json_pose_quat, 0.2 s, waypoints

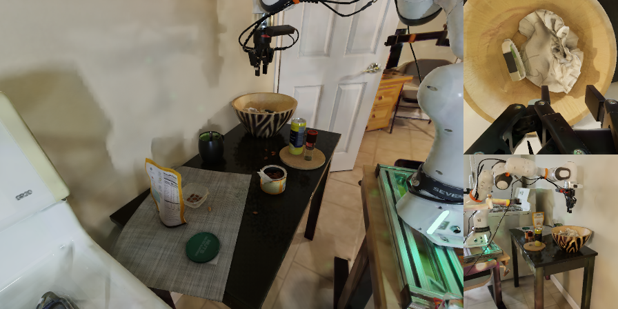R 589 -383 297, 1 -1 -100, 40 92 0, 44. Camera 286 591 508, 37 -77 -52, -91 -41 -4
{"arm": {"position": [0.589, -0.383, 0.297], "rotation": [0.004, 0.206, 0.979, -0.002], "gripper": 0.044}}

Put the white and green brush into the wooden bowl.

{"done": true}
